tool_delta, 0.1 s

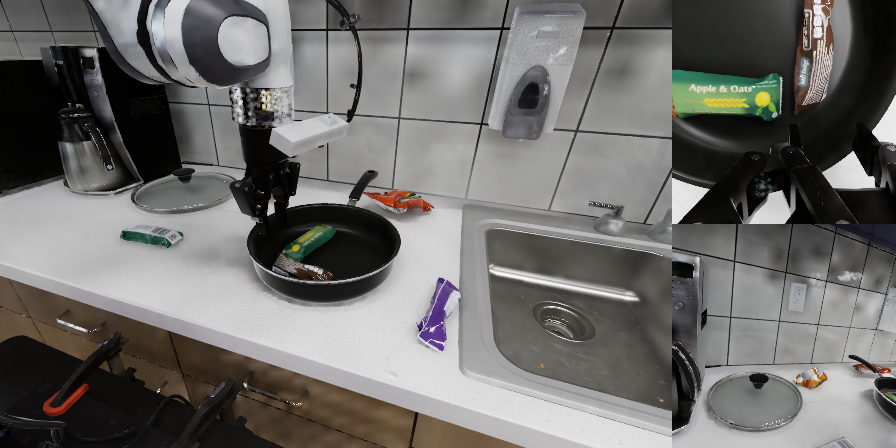R -106 259 492, -1 100 2, -52 1 -86, 43. Camera 362, 0 47 88, 100 -1 0

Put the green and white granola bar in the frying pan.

R455516496498502493499
